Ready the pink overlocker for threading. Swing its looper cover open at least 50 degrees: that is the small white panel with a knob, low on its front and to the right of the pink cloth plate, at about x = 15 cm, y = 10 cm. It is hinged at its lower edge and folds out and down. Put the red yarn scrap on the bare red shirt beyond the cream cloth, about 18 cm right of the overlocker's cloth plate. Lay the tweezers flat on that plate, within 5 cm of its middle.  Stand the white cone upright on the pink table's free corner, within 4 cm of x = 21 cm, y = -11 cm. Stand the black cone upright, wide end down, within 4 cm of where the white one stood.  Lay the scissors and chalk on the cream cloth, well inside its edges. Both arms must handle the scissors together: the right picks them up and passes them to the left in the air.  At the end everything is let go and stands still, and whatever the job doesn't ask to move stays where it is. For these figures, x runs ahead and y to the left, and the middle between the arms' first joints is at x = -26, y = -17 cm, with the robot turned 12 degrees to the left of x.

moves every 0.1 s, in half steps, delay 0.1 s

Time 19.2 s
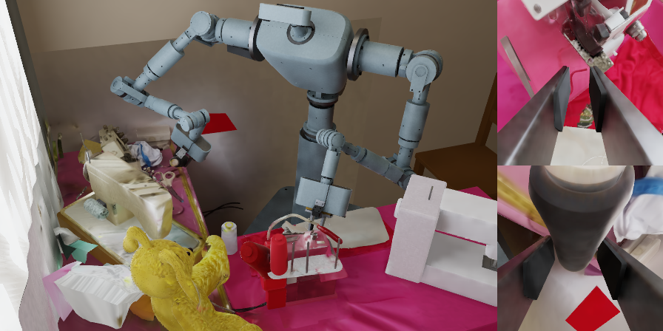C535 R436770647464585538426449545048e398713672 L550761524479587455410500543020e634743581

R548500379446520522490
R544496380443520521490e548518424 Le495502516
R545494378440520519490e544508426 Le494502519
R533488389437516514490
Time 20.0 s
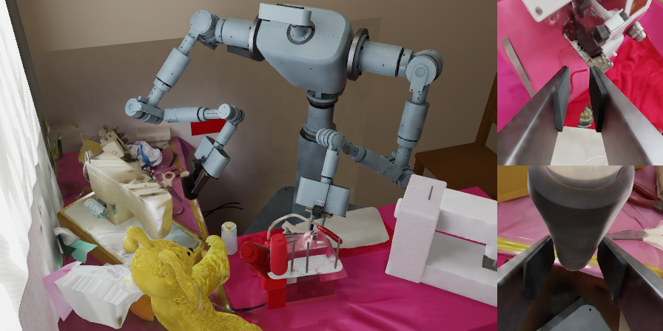C535 R449769600447580471454501589048e412720654 L550760524478587455410499543020e634743583

R479554486 Le493502517
R485536494 Le493502520
R494512501
R498508501
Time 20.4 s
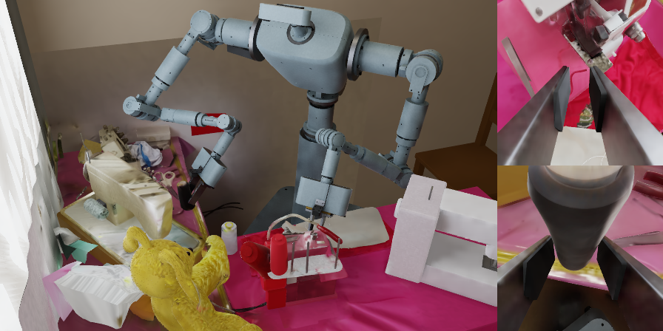C535 R446777596446577467454506589048e408718656 L550760524478587455410499543020e633743585

R500508500e493488488
R500504500e492488486
hold
hold
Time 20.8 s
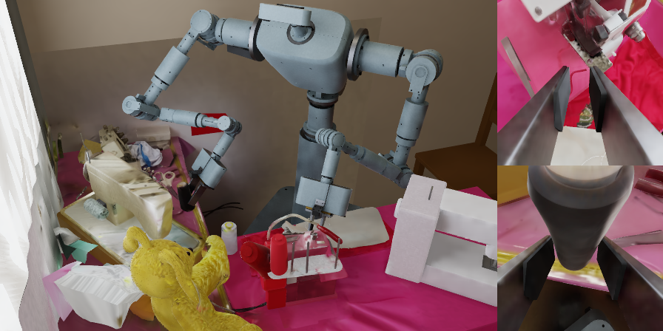C535 R446778596446577467454506589048e408717655 L550760524478587455410499543020e633743585

hold
hold
R500500500498500501528 L506500494
R500500500500500500528 L514502488
R515478510500500500515 L511508492
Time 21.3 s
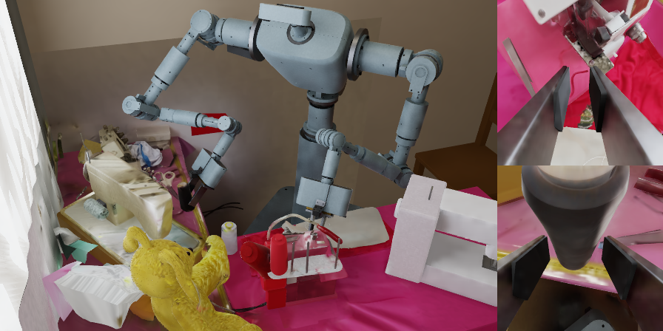C535 R446778596446577466454506589067e408717654 L550761523478587455409500542020e633743585

R530454518 L505510497
R537450530517490502500e514488449 L502510499
R534452543533478507500e515478435 L500510500e501502518
R508482536547466511493 L500506500500500500480e497502520
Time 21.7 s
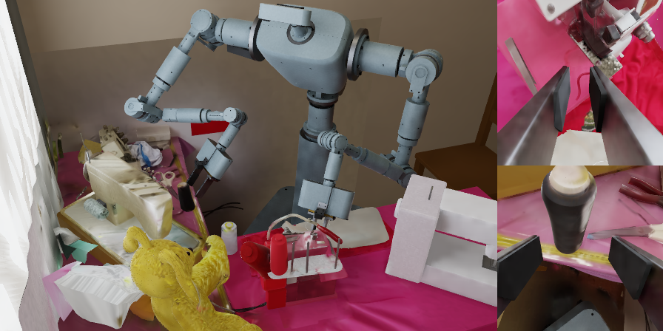C535 R452768604445579473448493585075e410715648 L551762522478586455410499543020e635743586

R488516536562460514493 L501502502500500500480
R471522539563454511494 L504500500
R466522541559446504495 L503496501
R450516543550442491500e415418514
